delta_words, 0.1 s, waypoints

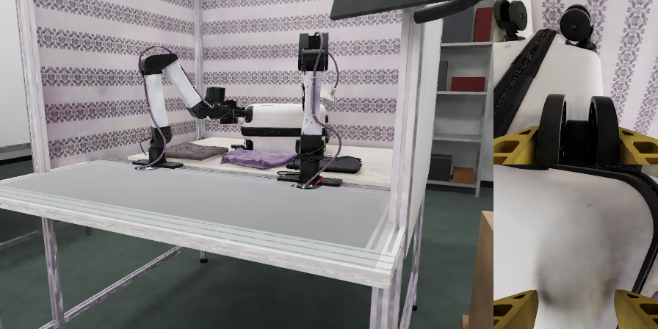R 258 109 1688, 3 74 67, -6 67 -74, 50. L -47 128 1782, 45 8 89, -2 -100 9, 44. Camera 312, 0 20 98, 100 0 0

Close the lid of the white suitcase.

R right 4 up 4 away 12 tipaway 2 ccw 1 tipright 1 close 1 L left 4 near 10 ccw 1 close 44
